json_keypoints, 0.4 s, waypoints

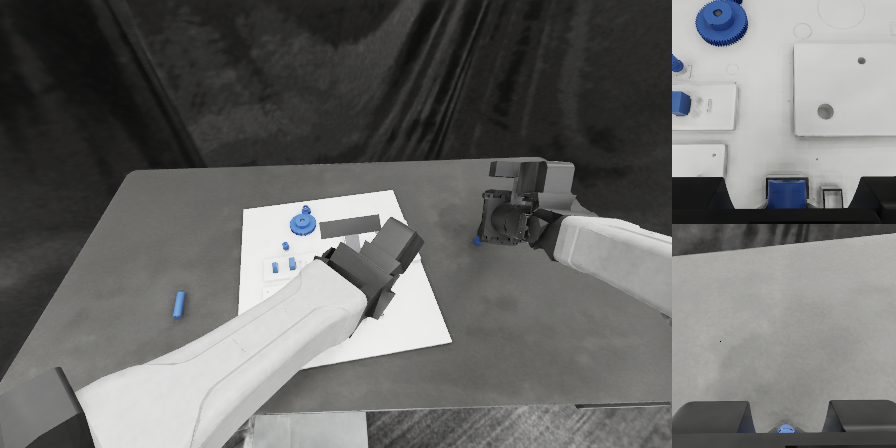R 492 -340 40, 70 -14 -70, -18 -98 1, 13. L 368 -45 37, 55 5 -83, 10 -100 0, 29. Camera 157 -11 544, 61 -2 -79, -6 -100 -2
{"right": {"points": [407.7, -323.9, 124.3, 494.6, -324.0, 39.9, 488.5, -356.5, 40.1]}, "left": {"points": [301.2, -51.9, 136.3, 370.0, -70.0, 36.6, 365.2, -20.8, 36.6]}}

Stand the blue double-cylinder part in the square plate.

{"right": {"points": [405.2, -318.8, 159.9, 490.7, -324.4, 75.3, 487.2, -344.1, 75.5]}, "left": {"points": [301.5, -48.4, 178.6, 372.7, -76.9, 80.2, 366.0, -8.5, 79.5]}}
